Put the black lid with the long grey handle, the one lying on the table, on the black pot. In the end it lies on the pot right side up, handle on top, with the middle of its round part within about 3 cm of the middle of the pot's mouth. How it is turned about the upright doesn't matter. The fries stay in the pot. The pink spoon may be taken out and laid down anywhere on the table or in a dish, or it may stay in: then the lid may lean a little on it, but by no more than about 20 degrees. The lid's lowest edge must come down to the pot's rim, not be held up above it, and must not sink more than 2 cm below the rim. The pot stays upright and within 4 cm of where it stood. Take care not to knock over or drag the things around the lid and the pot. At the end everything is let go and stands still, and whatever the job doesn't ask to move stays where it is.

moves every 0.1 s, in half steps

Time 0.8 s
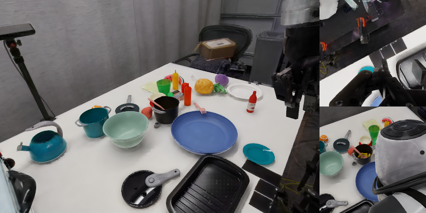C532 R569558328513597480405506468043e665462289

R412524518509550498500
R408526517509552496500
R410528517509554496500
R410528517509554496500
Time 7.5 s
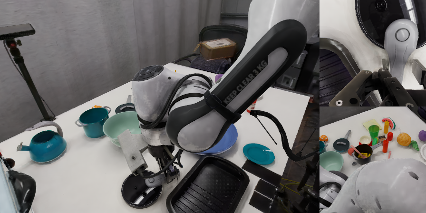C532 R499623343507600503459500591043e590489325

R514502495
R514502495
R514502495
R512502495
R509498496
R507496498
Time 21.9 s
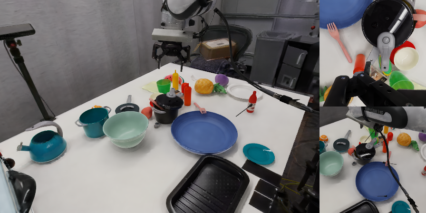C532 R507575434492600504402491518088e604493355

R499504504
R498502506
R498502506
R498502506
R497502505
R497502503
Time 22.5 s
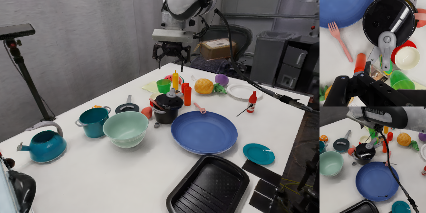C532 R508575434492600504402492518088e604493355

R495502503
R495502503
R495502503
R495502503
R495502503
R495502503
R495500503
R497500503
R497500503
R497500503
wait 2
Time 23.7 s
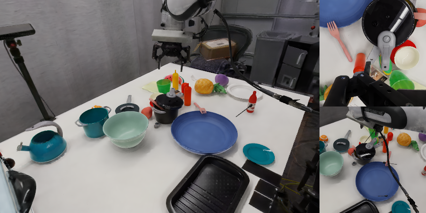C532 R507575435492600505402492518088e604493355

hold
hold
hold
hold
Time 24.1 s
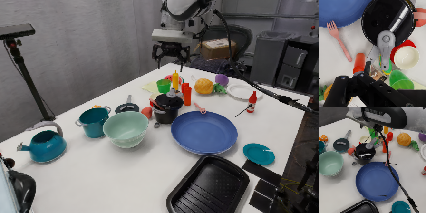C532 R507575435492600505402491518088e604493355

hold
hold
hold
hold
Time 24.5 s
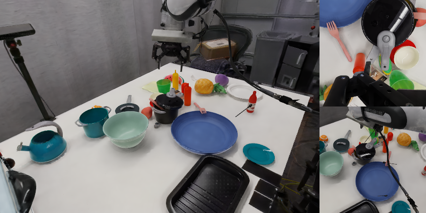C532 R507575435492600505402491518088e604493355

done
